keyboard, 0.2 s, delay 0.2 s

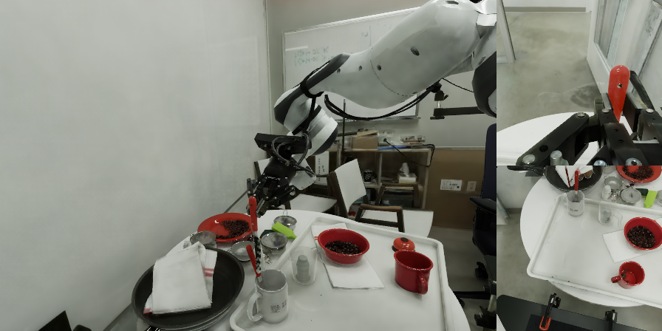R 1 230 494, -50 38 -78, -86 -6 51, 15. Camera 534, -2 25 97, 100 7 0

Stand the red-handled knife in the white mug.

> x15
